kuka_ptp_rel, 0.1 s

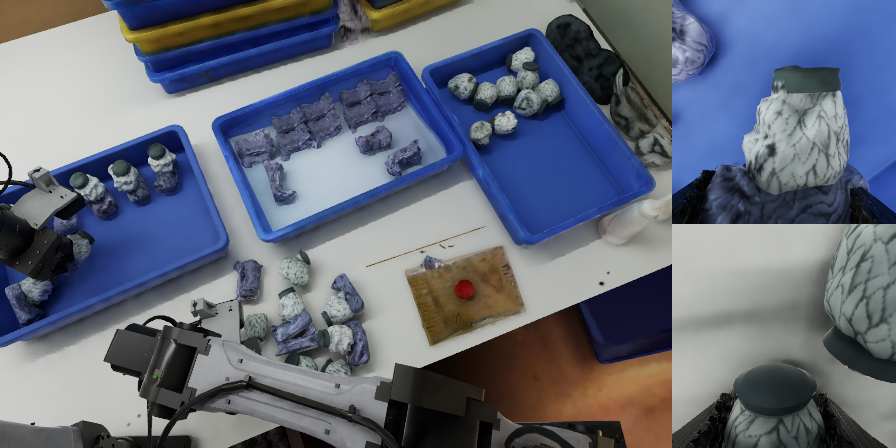R joints 75 142 123 -72 0 62, 118 148 14, -1 -3 -100, 22 -98 2, 43. L joints 22 102 72 -60 0 49, 291 433 67, 0 1 -100, -45 -89 0, 57. Camera 103 2 702, 35 -1 -94, -2 -100 0

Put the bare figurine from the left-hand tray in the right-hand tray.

R: PTP_REL {A1 -0.08, A2 -0.01, A3 -0.02, A4 -0.03, A5 -0.20, A6 -0.26}
R: GRIP(31.7)
L: PTP_REL {A1 0.01, A2 0.03, A3 -0.29, A4 0.32, A5 -0.01, A6 0.10}
L: GRIP(50.8)
